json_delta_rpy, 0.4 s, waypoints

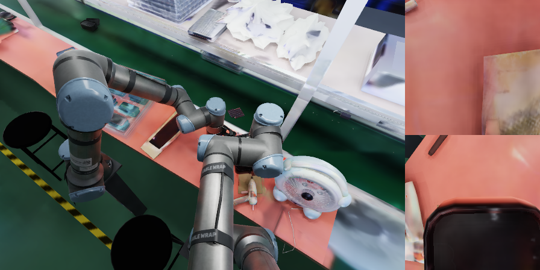R 315 -304 182, 0 0 -100, 78 62 0, 69. L 393 -104 19, 0 0 -100, -100 10 0, 9. Camera -85 -344 944, 46 29 -84, 53 -85 -1

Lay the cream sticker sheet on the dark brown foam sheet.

{"right": {"position": {"x": 0.1, "y": 0.1, "z": 0.1}, "rotation": {"roll": 0.0, "pitch": 0.0, "yaw": 0.1}, "grip": 0.34}, "left": {"position": {"x": -5.1, "y": 45.5, "z": 116.9}, "rotation": {"roll": 0.0, "pitch": 0.1, "yaw": 0.0}, "grip": 0.00}}
